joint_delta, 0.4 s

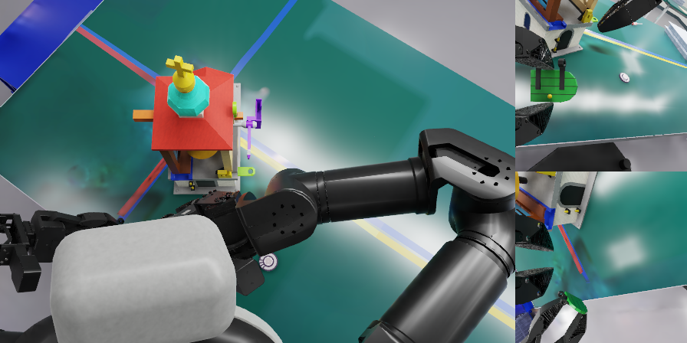R joints -87 -41 106 -137 52 -15 50, 266 62 172, 19 53 -83, -62 72 31, 21. L joints 77 80 35 -122 -11 -29 -22, 224 182 113, 12 -77 -63, -76 34 -56, 43. Camera 78 -111 1114, 29 2 -96, 6 -100 0

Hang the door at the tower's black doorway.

R501500500500500500500499 L511530422483589564631457
